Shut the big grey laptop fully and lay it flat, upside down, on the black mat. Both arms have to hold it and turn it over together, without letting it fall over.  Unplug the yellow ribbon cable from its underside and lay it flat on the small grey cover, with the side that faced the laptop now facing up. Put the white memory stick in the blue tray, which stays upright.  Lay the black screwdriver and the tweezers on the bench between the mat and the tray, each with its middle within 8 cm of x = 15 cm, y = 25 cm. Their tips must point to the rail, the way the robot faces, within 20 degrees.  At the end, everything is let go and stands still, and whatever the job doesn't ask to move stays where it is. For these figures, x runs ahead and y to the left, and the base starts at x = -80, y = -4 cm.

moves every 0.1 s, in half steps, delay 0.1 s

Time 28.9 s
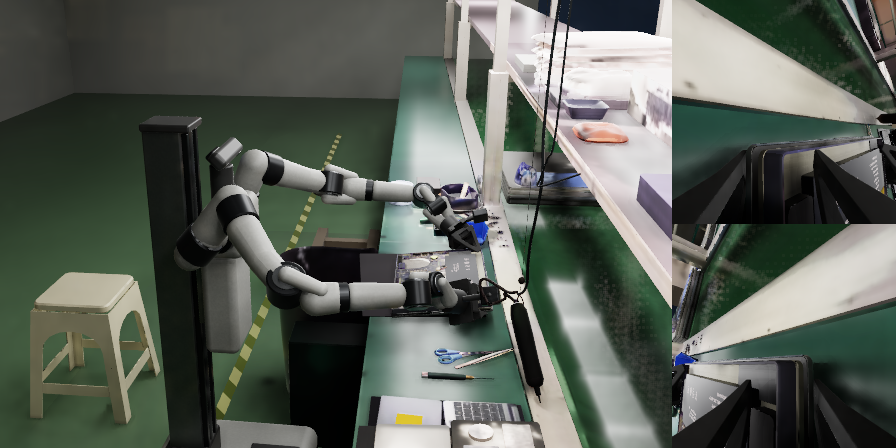C520 R589698645573538558504581442038e472668610 L602698724554540426480421443041e495658766

L499494492
L499494492
L499494492
L499494492
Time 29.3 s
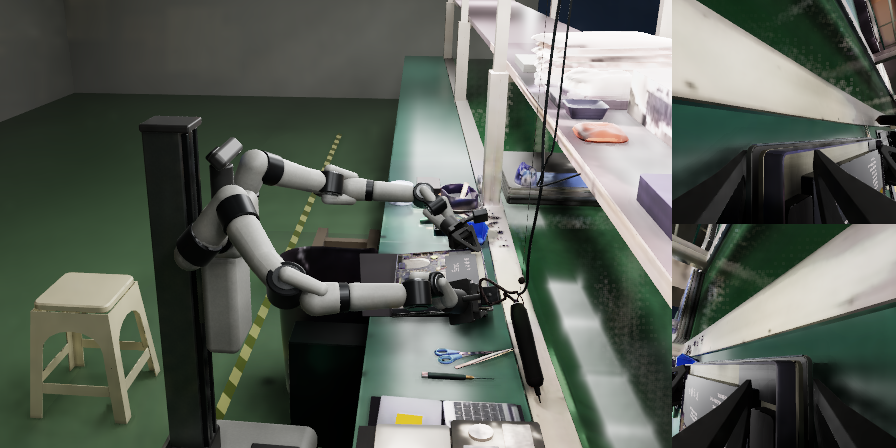C520 R589698645573537558504581442038e472668610 L602698724554539426481420443041e495658766

L499496492
L499496494
L499496494
L499496494
L499496494
L499496494
L499498494
L499496494
L499498494
L499498494
L499498494
R498492500499498494490 L497486494497502494490
R496482501499498490490 L495476495496502488490
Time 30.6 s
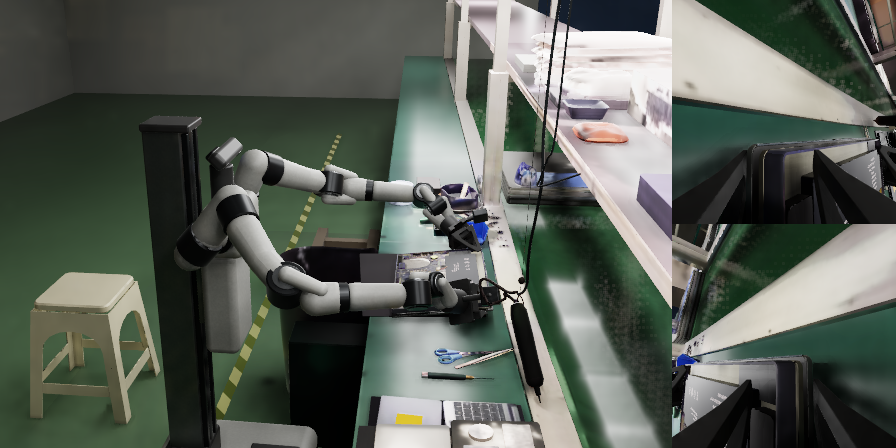C520 R589697645573537558505581442038e471668609 L602697724555538426480420444040e494658768

R490468503498500482490 L490462497497502480490
R484464504497500476490 L484456500499500476490
R480462505497498474490 L478452501499500476490
R479464507497498474490 L476454501499502476490
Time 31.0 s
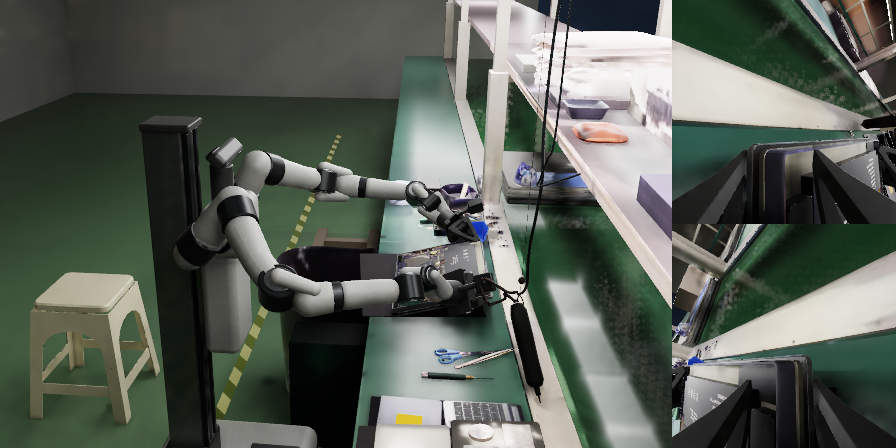C520 R588688645578526556517578440038e466667605 L600687724561526425467423446040e488658776

R477464507497498474490 L474456501499502474490
R475464507497498474490 L472456502499502474490
R473464508496496472490 L468458502499502474490
R471466508496496472490 L466456501499502474490
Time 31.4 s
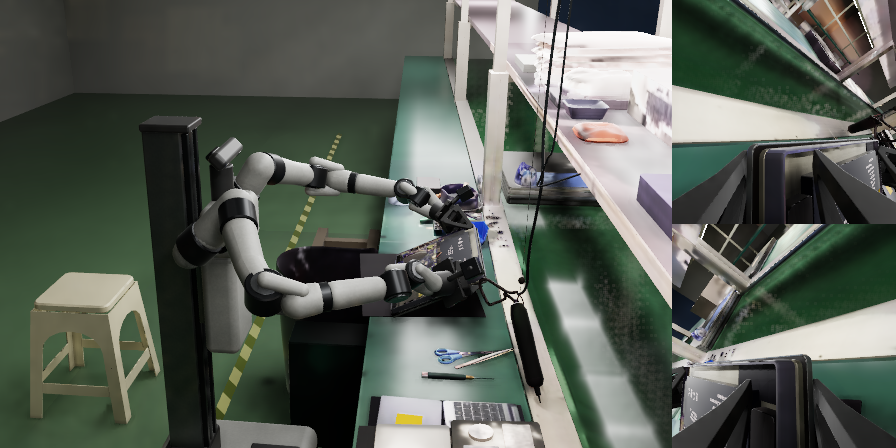C520 R583678646582512556532572438038e460667600 L595677725565512425453429448040e481656784

R470470504497498474490 L471460498501502474490
R472472500497500476490 L475464491501504476490e479504521
R482482498498500482490 L483474490500504482490e488508514
R488492500498498488490 L489484491500504488490
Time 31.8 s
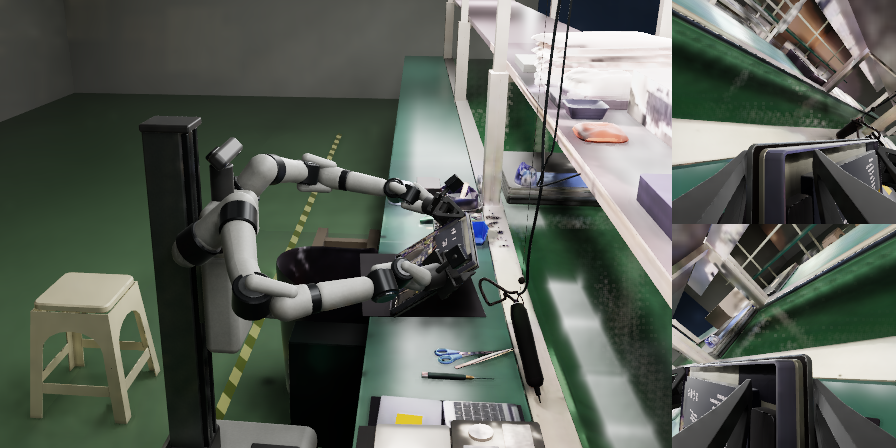C520 R579671646583499555542565437038e455668597 L591670725565501424442436450040e477655789

R490496499499498490490 L491488491503504490490
R490494499497498490490 L491486491503504490490
R490494499497498490490 L489486491503502490490
R490496499497498490490 L489486491503502490490
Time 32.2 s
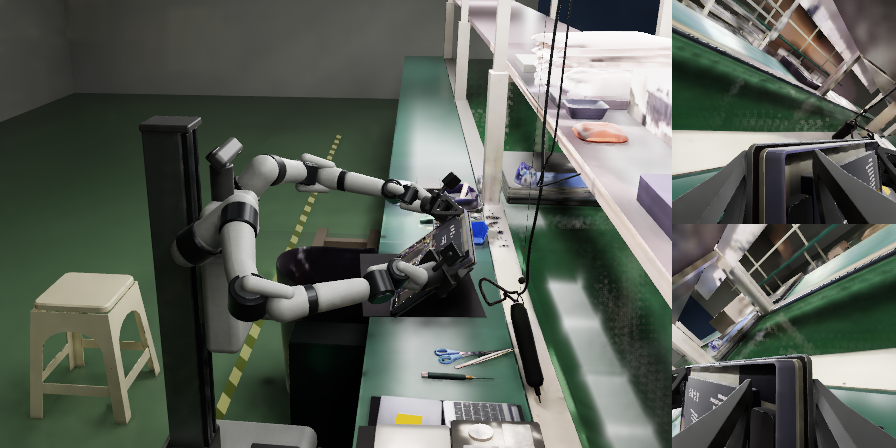C520 R577669646583495555546562437037e453668596 L590668724565497424439439450040e476656789

R497500496497500494490 L498492486503504492490
R503504494 L508496483503504496490
R509506489498502498490 L513498478504506497490
R510506487 L517496478504504497490
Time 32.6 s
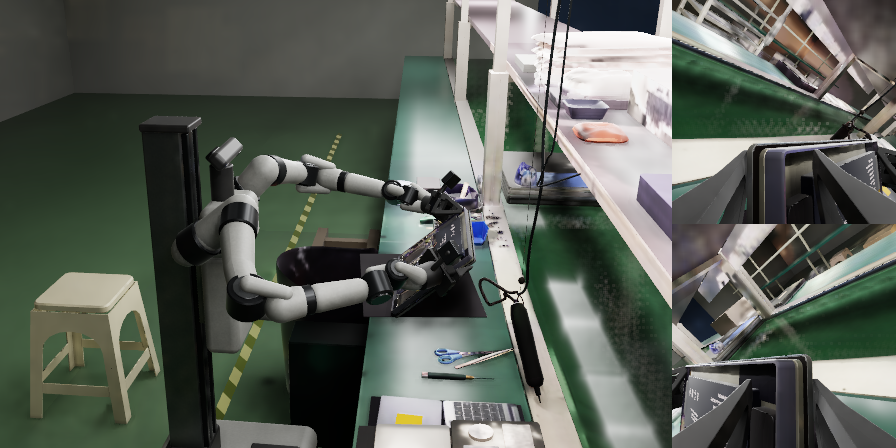C520 R578668645584494554546561436037e453668595 L591667723564495423437440452040e477657789

R510504487 L517494478503504496490
R510504487498502498490 L515492478503504496490
R511502489 L515492478504504497490
R511502489498502498490 L515492478504506497490
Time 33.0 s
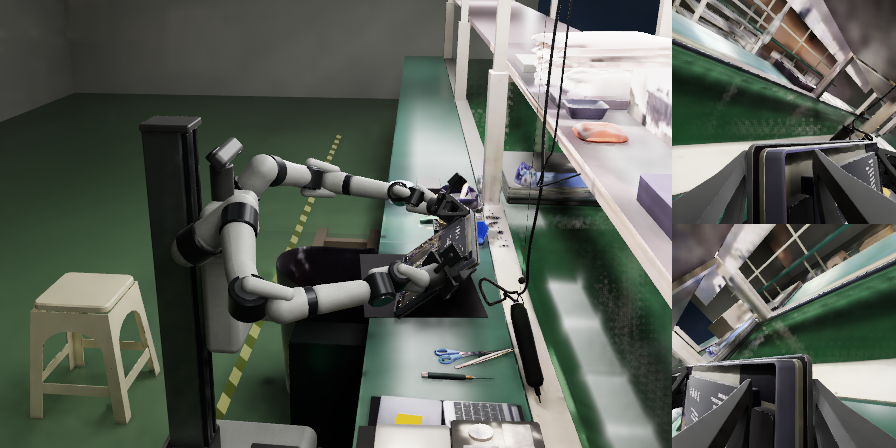C520 R579669642585493553545562436037e453668596 L595668720563495422436439453040e481659785

R510500487 L515490478503506496490
R510500487498502498490 L515488476503504496490
R512500486 L515490476503504496490
R512500486498504498490 L515490476503504496490
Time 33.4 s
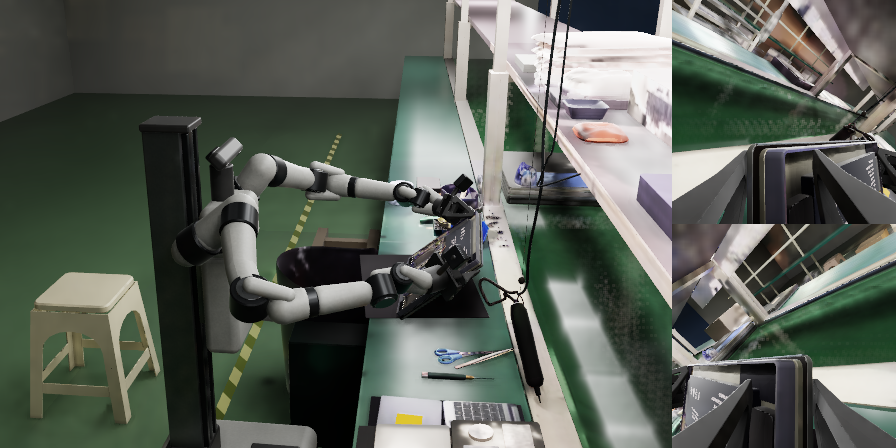C520 R581669640585493552544562435037e454669596 L598668718561494421435439454040e484660782

R512500486 L515490476506506497490
R512500486 L515490476506506497490
R509498491 L510490481503504496490
R507498491496502499490 L506490481503504496490
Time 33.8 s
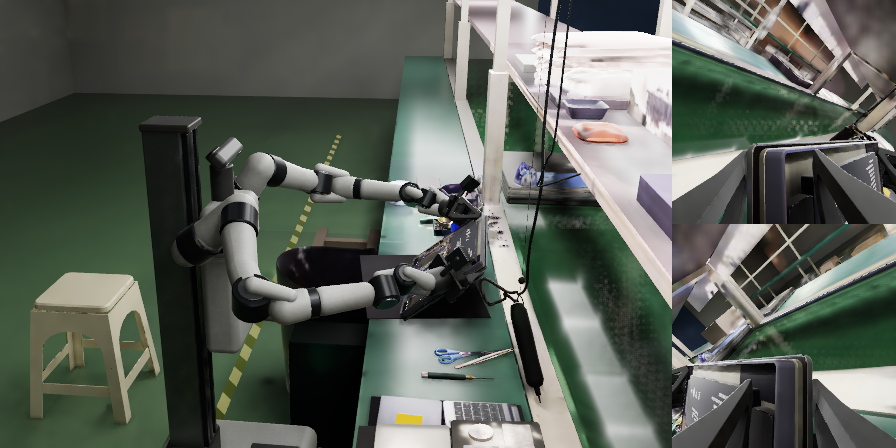C520 R583669638586493550543562434037e455669597 L601667716559495420434440455040e487661778

R507500489 L507492479504504497490
R509502489e504514503 L510490481504504497490
R509502489498502498490e504514503 L510492481503504496490
R509504491 L510494481504504497490
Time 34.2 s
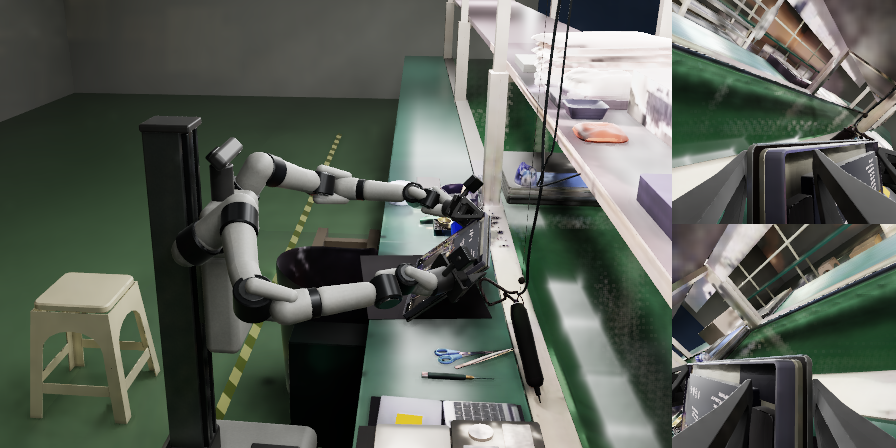C520 R584668636587493549543561433037e456670597 L603667714558494419433440456040e489661775

R509506491 L508496481
R505504495 L504494485
R503502496 L500494486
R502502498 L498494486
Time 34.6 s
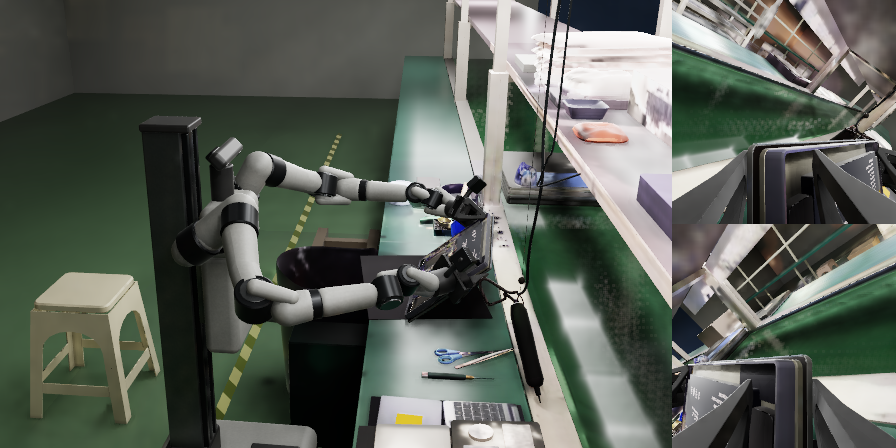C520 R585669636587493549542561433037e456670597 L605667713558495419433440456040e490661774

R502502498 L498494486
R502502498 L498494486
R502502498 L498494486
L498494488
L498494488
L498494488
L498494488
L496494488
R502502498 L496494488
R502502498 L496494486
R494492499497500492490 L489488489499506492490
R484482502496498486490 L481480492496508486490
R476476503504488481490 L471474494490516485490
R474478505509480479490 L467476492486522488490
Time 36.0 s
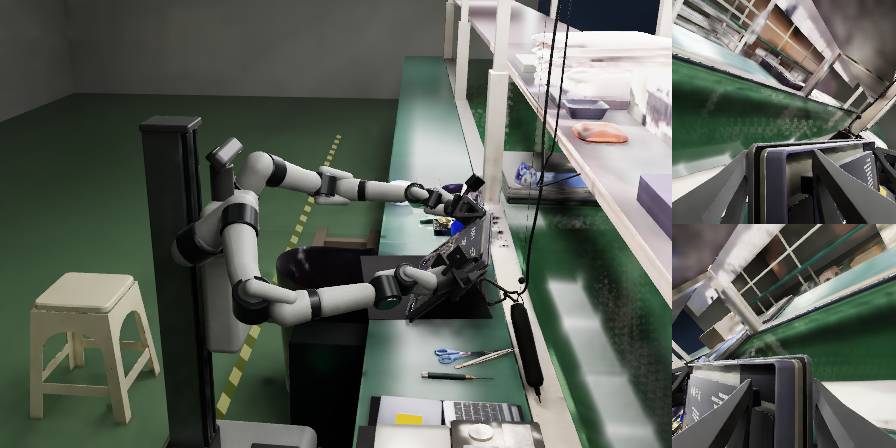C520 R582665636585487551548558434036e455671597 L602664713554487417427443462038e490662775

R475482507512476480465 L468482490487528490463
R475488509512476482467 L470486490489530491465
R475492509512474484468 L472488488489530491467
R475492511512472484469 L472488486491530491468
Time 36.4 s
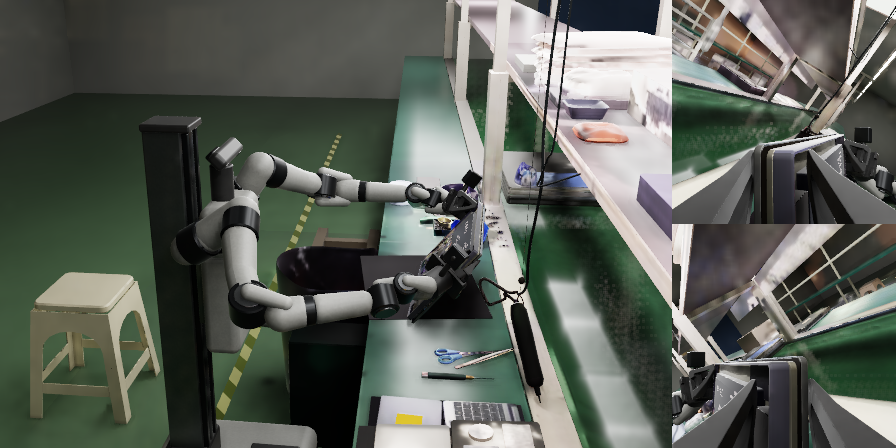C520 R578660636574471561565555448030e454673596 L597659715537474411418446482031e491662773

R478494513510472487471 L474490483491530493470
R476494515510472487472 L473490481493530493471
R474494516510472485473 L469490480493530491473
R472494518510472483474 L467490480494530489474
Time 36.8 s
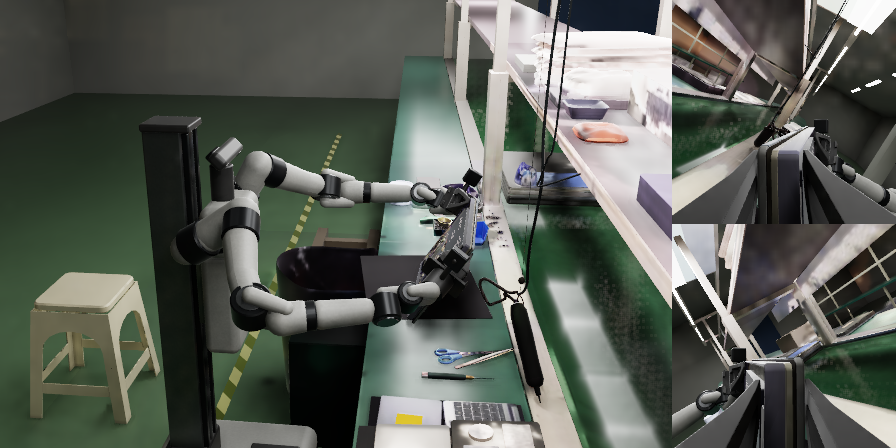C520 R573657637558459570579550464026e455674597 L592656716517464408413451503026e494661768

R468494518508474483475 L463490481496530486475
R464494521504476481476 L461492481498528484476
R458486522499484480477 L459484483500518482477e495518509
R458478522495490478490 L457476483501508480478e481528537
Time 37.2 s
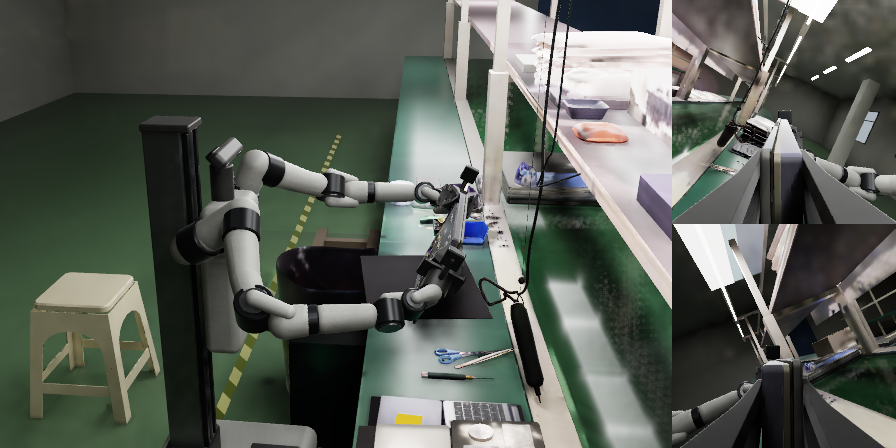C520 R567654638542449575589540477023e455676598 L585652717498460409410462519022e495661766

R453470526493494479490 L450474490499504478479
R450462531493494477490e481512490 L447468495499504480478
R448474533493490481490e481516494 L441480500500502482490
R448490537496488484490 L436494504500498486490
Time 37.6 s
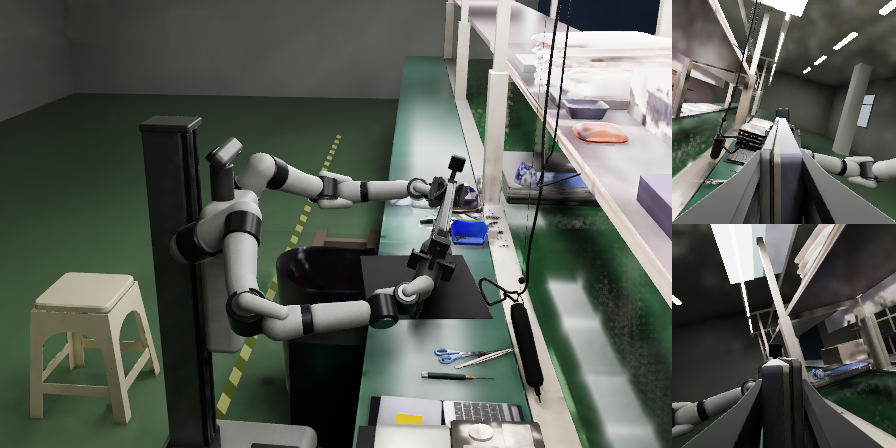C520 R560647640535447577593527476023e452677596 L576645718492458410405476519022e490665775

R453502543497486490490 L433512511503496494490
R460506546497484496490 L436514517504494499490
R462502547498482498490 L436508517504492499490e432504564
R462500547498482498490 L434506517504490499490e429494560
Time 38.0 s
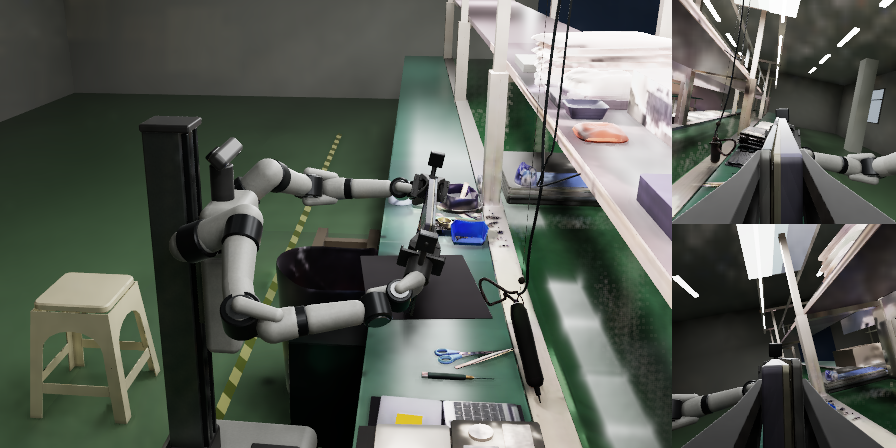C520 R552646645526446580596521483023e449678595 L563644724496457410402482513022e476665790

R462504549498482500490 L436512519504490503490
R464508551498482500490 L436518519505492505490
R462508551498480500490 L436512519506490503490
R460506552498480500490 L434508517506490501490
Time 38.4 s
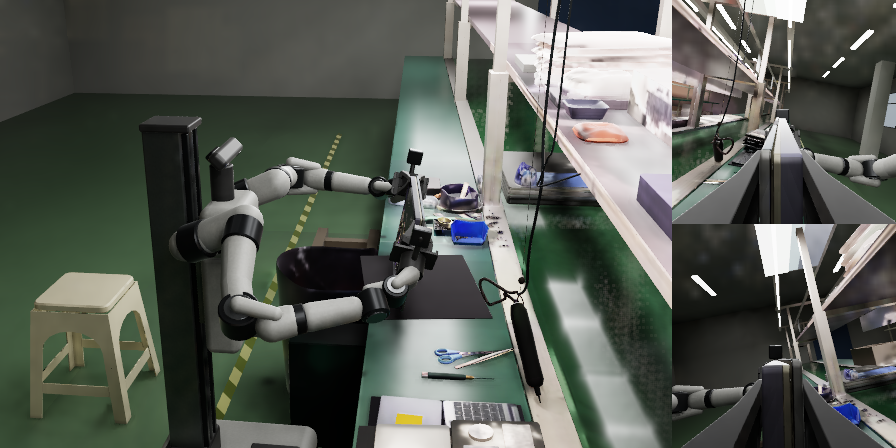C520 R547646651519446582598520491023e448678595 L551644731504456410402481504022e462655798

R471510554497480506490 L446512519507492509490
R483516555498480514490 L458514520508492515490
R506526544499486520490 L491522509509496519490
R520530532498490518490 L518524496508500517490
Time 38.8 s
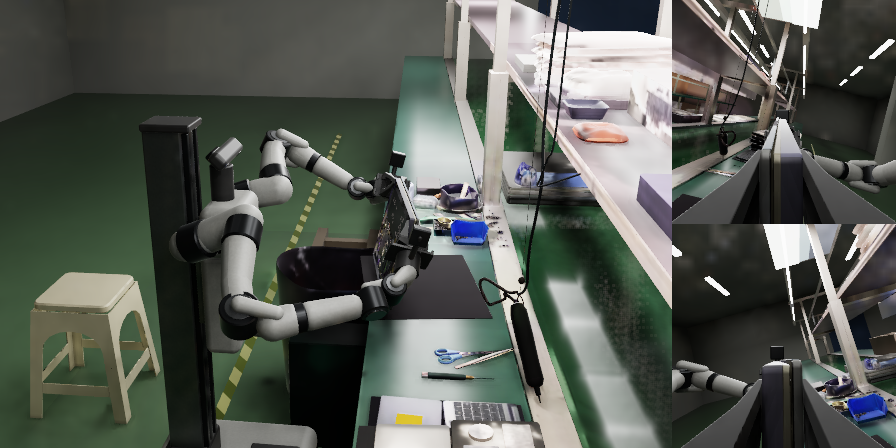C520 R546649657517447583596529499023e450678595 L545648737515457411404472497022e455638799

R529532524499492520490 L533530490507502519490
R531536524497492523490 L537542491505502524490
R529528524499494522490 L537532491503502524490
R531528522499494522490e524510517 L535530489505502524490
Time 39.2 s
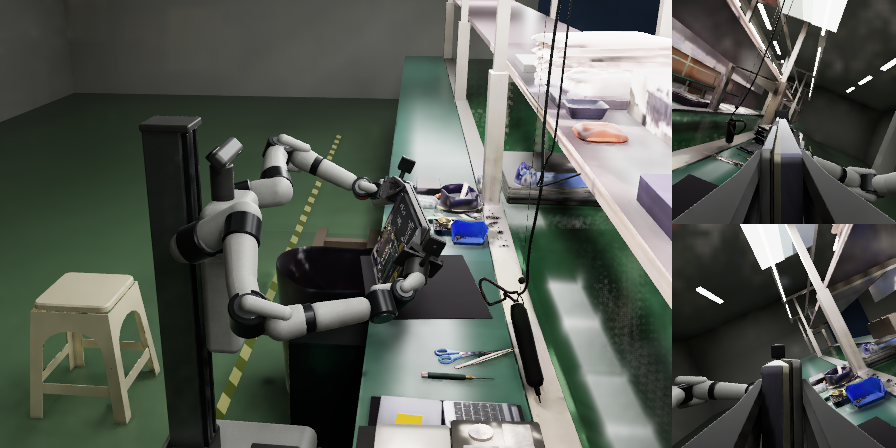C520 R554654657524450583590543500023e454678598 L553653737521460411409458497023e457645800

R529530524499494524490 L535532489505502524490
R525528525499494522490 L531532490503504522490
R513524524498492516490 L519526489504504516490e515518492
R509522523500492514490 L513524490504502514490e513498490
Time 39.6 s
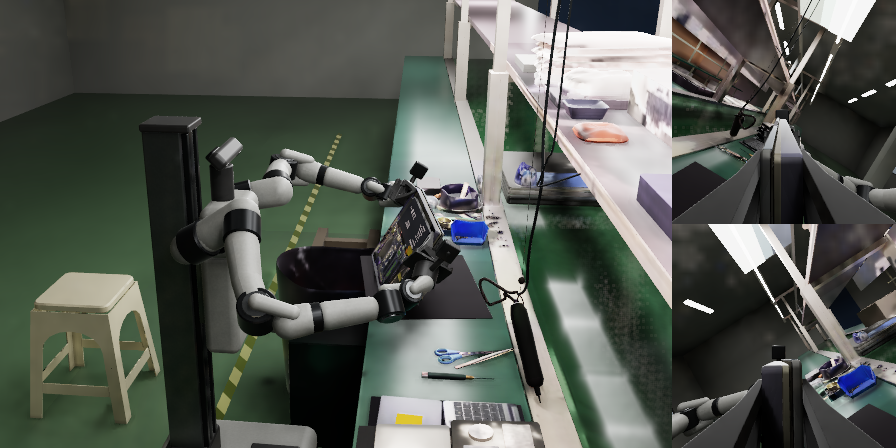C520 R561658657531454583584555500023e458678600 L560656737526462412416446498023e460655801

R509522523500494512490 L511518489508502511490
R507522523498494512490 L511524491506502511490
R505522524500492512490 L509522491506504511490
R505520522499492510490 L509522489506504511490
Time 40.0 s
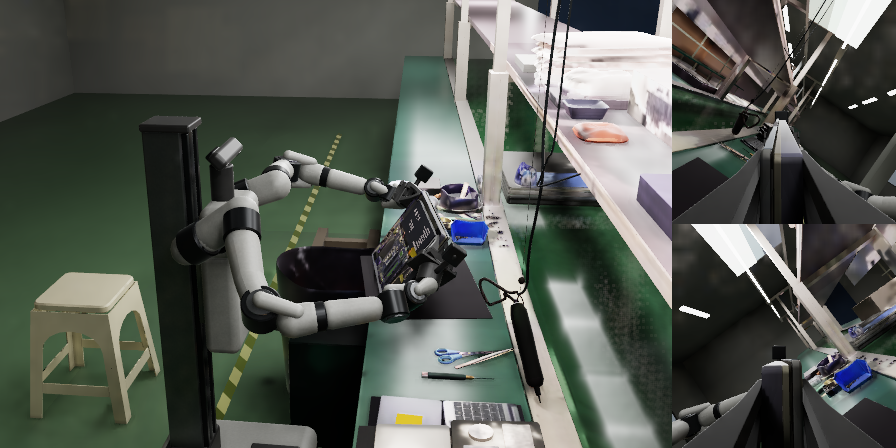C520 R564660657533456583580560500023e460678601 L563658737529464411419441498022e462656799

R503520522499494510490 L507522489505504509490
R503520522499494510490 L505522489505502509490
R503520522499494510490 L505520489505502509490
R499516522499494506490 L501518490507502507490
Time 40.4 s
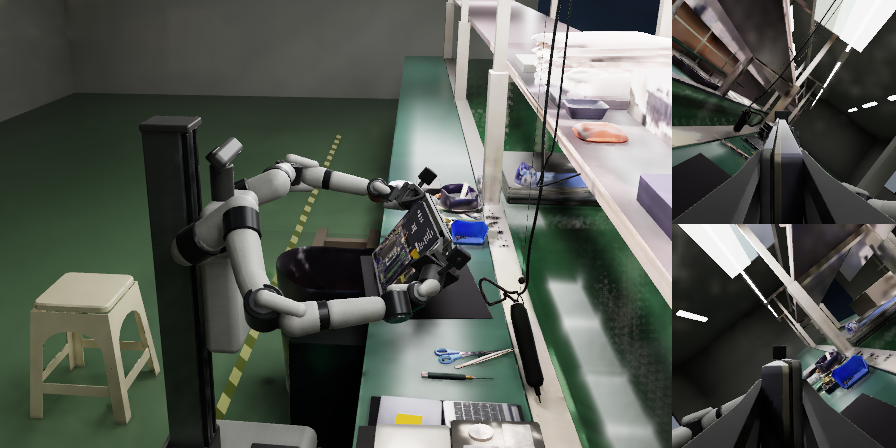C520 R566661657535457583577563500023e461677602 L565660737530465411422438498022e464659799

R495514523499494504490 L497514490507502505490
R493512523501494504490 L495514491506502503490
R493514523501494504490 L495512491506504503490
R493514523498494502490 L495514491506502503490
R493514523498494502490 L495514491506502503490
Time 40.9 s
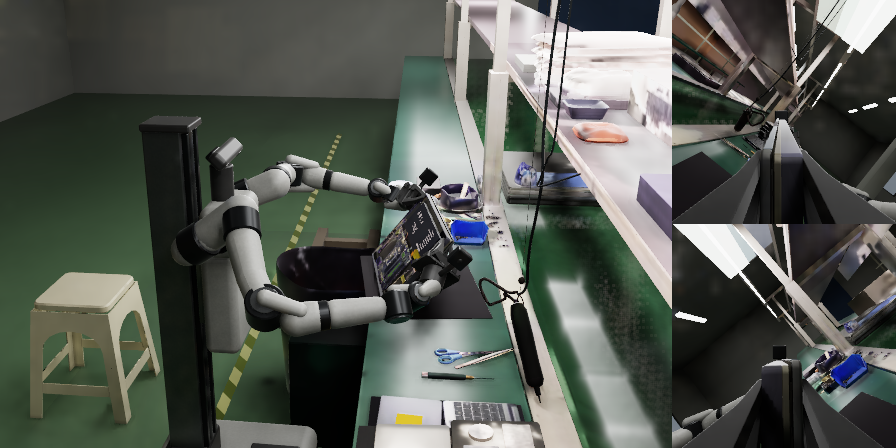C520 R566661657535457583577564500023e461677602 L565660737530465411422437498022e464659799

R493512523501494504490 L495514491506502503490
R493512523501494504490 L495514491506502503490
R493514523498494502490 L495514491506502503490
R493514523498494502490 L495514491506502503490
R493512523501494504490 L495514491506502503490
R493512523501494504490 L495514491506502503490
R493514523498494502490 L495514491506502503490
R493514523498494502514 L495514491506502503514
R493512523500494502506 L493516491506502503506
R493512523500494502500 L493518491506502501500
R501520504 L499522504506500501500
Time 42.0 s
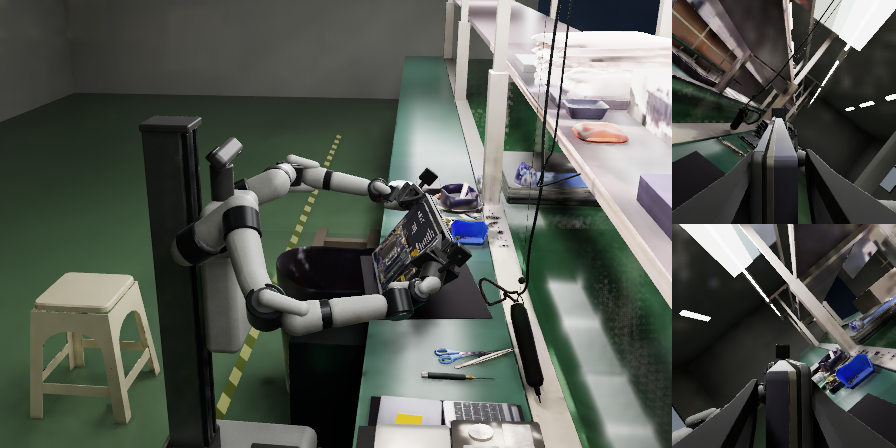C520 R565660661533457584578563502029e462677603 L564659735528465410422438499029e464659799

R501522496 L501522508
R501520496 L501522508
R501512496 L501522508
R501510496 L501522508
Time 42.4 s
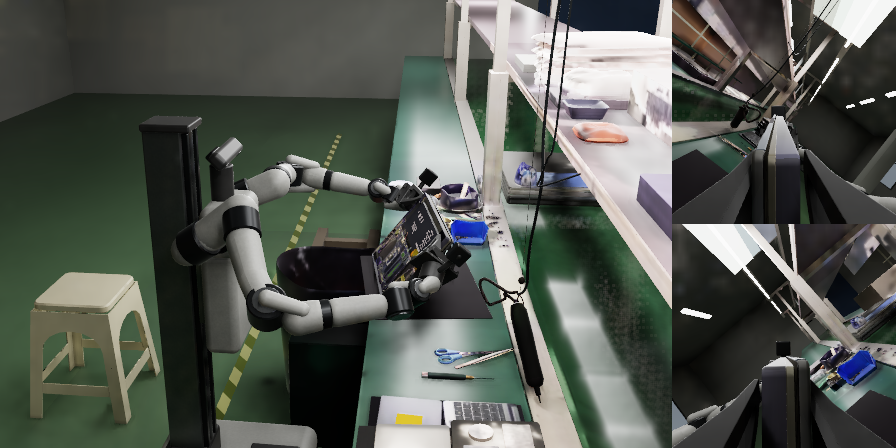C520 R565661661532458585577564502028e462678603 L564660735528466410421438499028e464659799

R501508496 L501520508
R501506496 L501520508
R501504496 L501516508
L501512504
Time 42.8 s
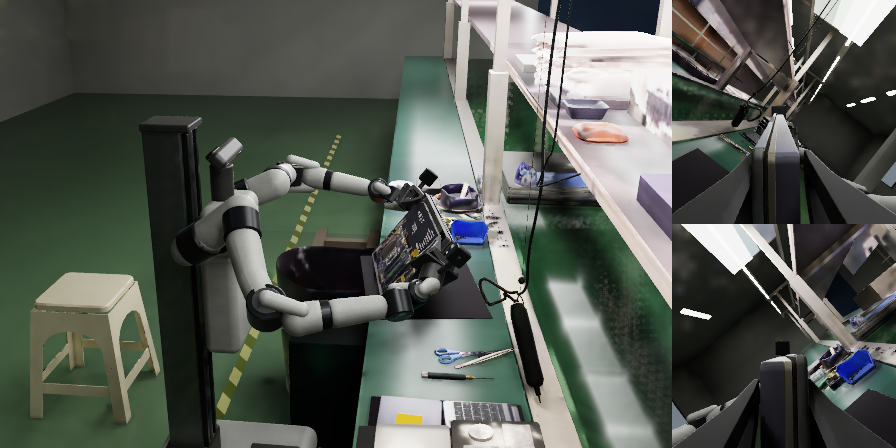C520 R565662661533458584577564502028e462678603 L564660735528466410421438499028e464659799

L500510502
L500508502
L500506502
hold
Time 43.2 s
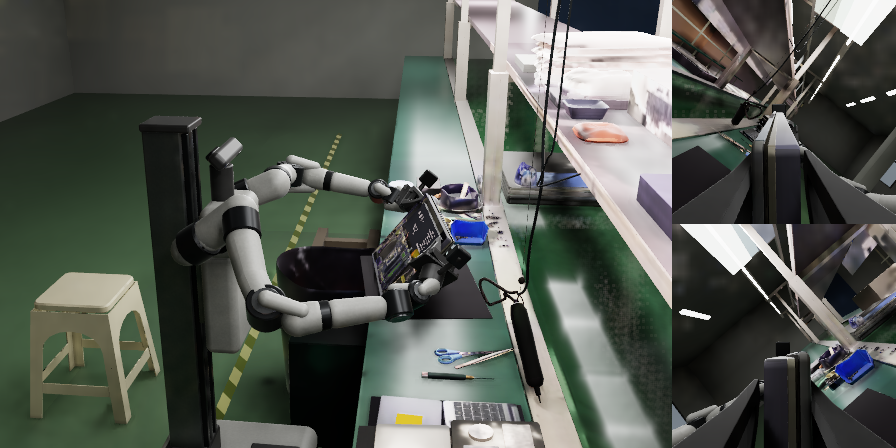C520 R565662661533458584577564502028e462678603 L564661735528467410422438499028e464659799

hold
hold
hold
hold
R500498500500500498472 L502498500500498500472
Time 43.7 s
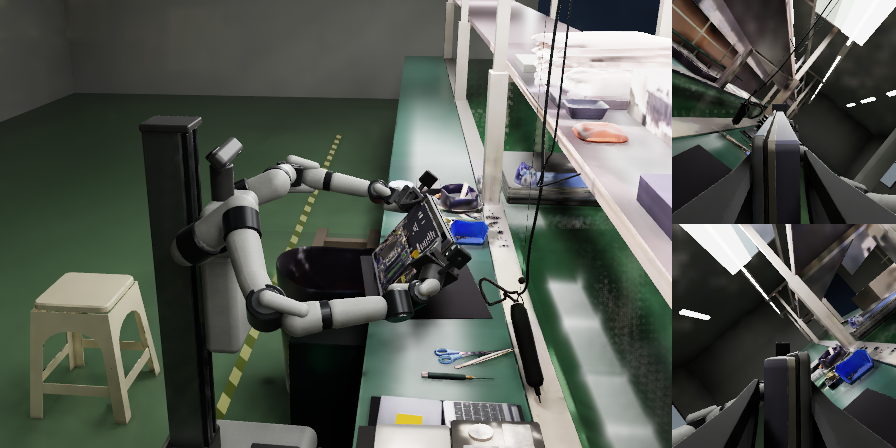C520 R565662661533458584577564502028e462678603 L564662735528467410422437499028e464659799

R500498500500500498472 L500498500500498500472
R500498500500500500478 L500500498500500500479
R500498500500500500478 L500500498500500500478
R500500500500500500478 L502498500500500500478
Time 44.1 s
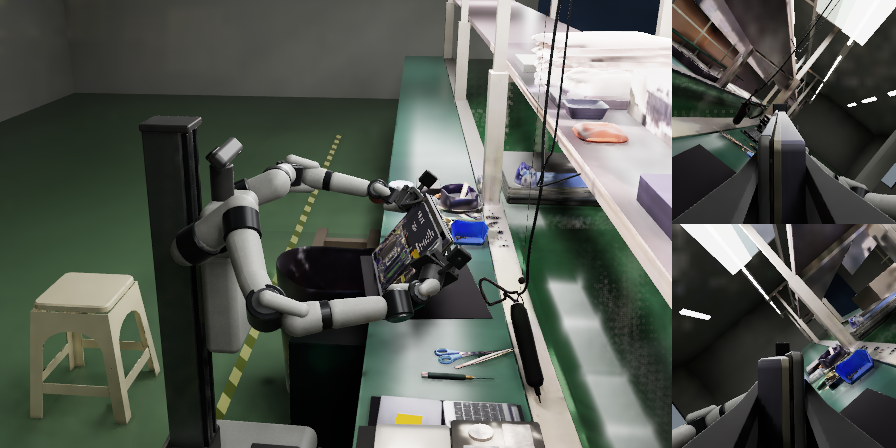C520 R565662661533458584577564502023e462678603 L564662735528467410422437499022e464660798

R510508501499500506490 L510508501499500506490
R518514502500500512490 L520514501500498512490
R531532502499500522490 L533530504499496524490
R539542503496502531490 L543540502498494531490
R539544503492506531490 L543544504502488530490
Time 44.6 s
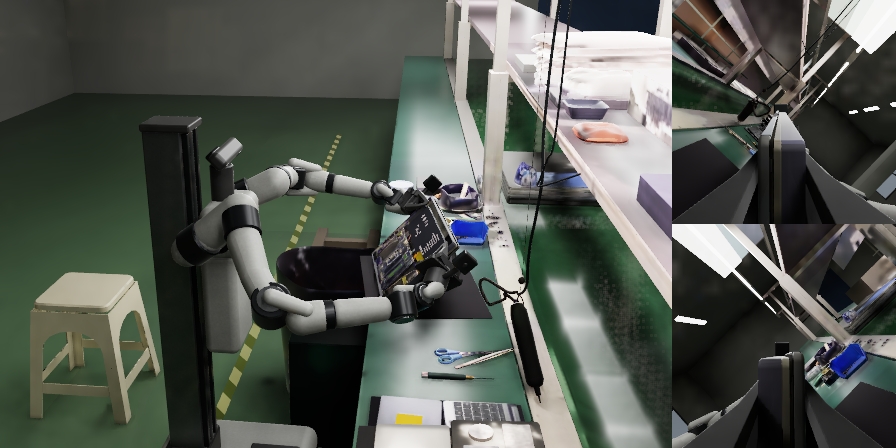C520 R571667661538463585568574501023e465677605 L569667735534471411432426498023e467662797

R537544503488510530490 L541542505506484527490
R533540502483514526490 L535542505513482524490
R533542502479516523490 L533544506517480524490
R528542500475514522490 L527544506519480522490
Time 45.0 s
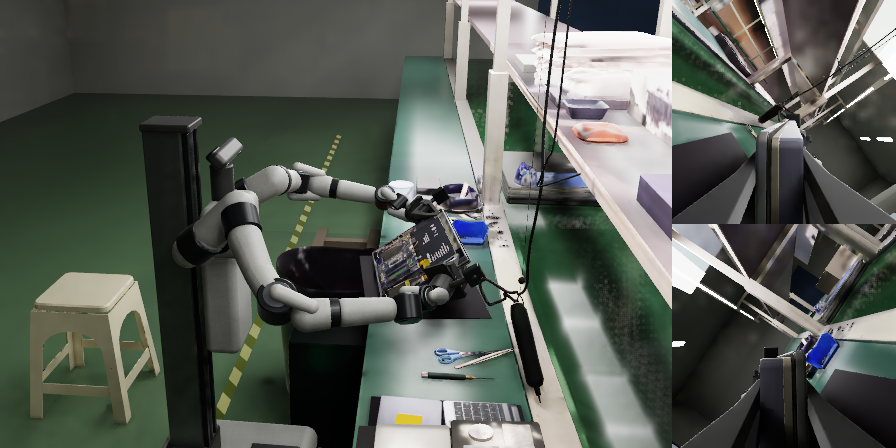C520 R577676661551477583552585492025e468675607 L576676735549483414449415488026e469664795

R526542501471514522476 L525544509521480521475
R524540499471514522475 L523544509525482521474
R522540497470514520473 L521540507527482519473
R518534498472510518472 L517534508524484515471e502504500
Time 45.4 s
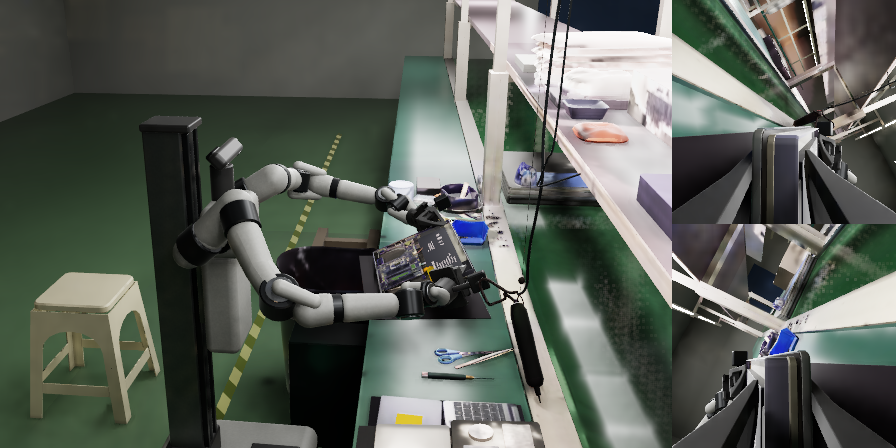C520 R581683660559496581538589477030e469673607 L580683736559499419463411474030e469663795

R516528498474508516470 L515530506522488513470e504508497
R514526500476508513469 L513526504518490512468
R512524498476508513468e512494511 L511524505520492511468
R510524501476506513467 L511524505520494513467
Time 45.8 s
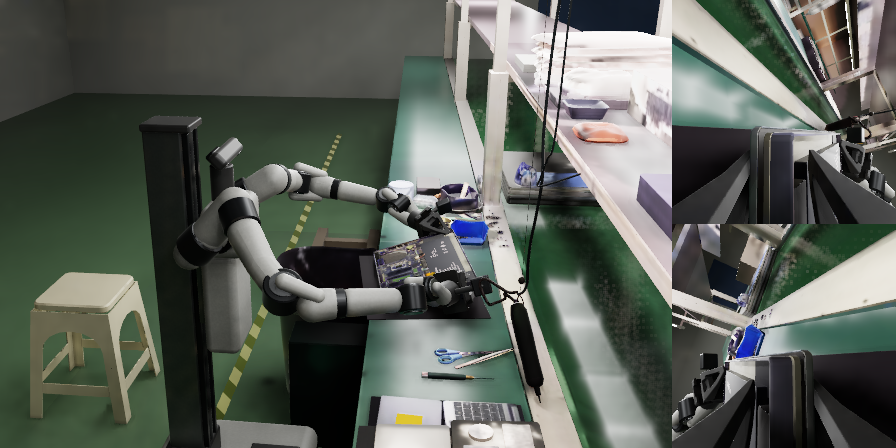C520 R583691660563516576524589462035e471671609 L583691737565517426476412460035e471664794

R510526503478504513466 L513522504520494511490
R510524503478502513490 L510522503520494511490
R508522503478502513490 L508522503518496512490
R507510505483500506490 L506508501513498506490
